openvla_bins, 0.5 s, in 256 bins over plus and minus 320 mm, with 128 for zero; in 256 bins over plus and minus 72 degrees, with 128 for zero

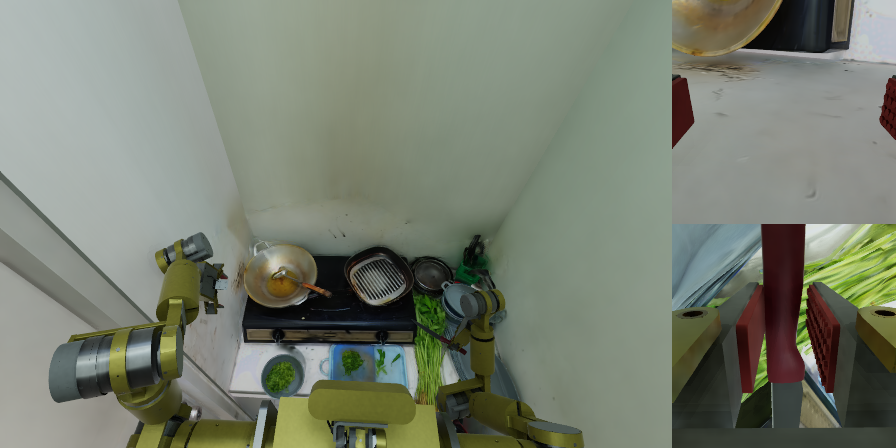R 429 440 1195, -8 64 76, -55 61 -57, 20. L -363 219 1042, 4 39 92, 0 92 -39, 83. Camera 1361, 0 -65 -76

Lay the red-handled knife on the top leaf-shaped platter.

169 152 116 122 154 155 0 128 128 128 128 128 128 255
